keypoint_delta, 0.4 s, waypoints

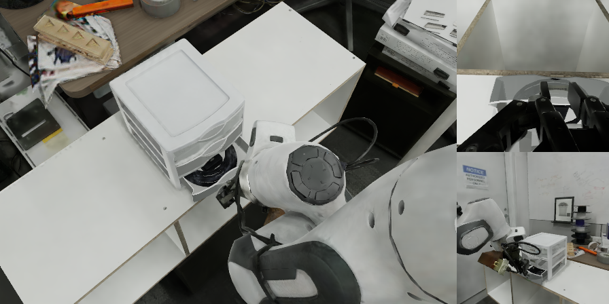R 19 725 310, -23 90 36, -77 6 -64, 27. Camera 786, 0 89 46, 100 0 0

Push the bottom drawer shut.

R477510523505500501497500496
